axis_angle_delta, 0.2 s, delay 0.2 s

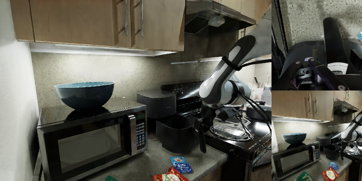R 514 -163 130, 27 -1 -96, 4 100 0, 62. Camera 167 500 468, 81 -57 -15, -58 -81 -3

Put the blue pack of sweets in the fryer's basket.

position: -1.1 1.6 4.3; rotation: 0.40 -0.92 0.00 0.4; gripper: 6.8
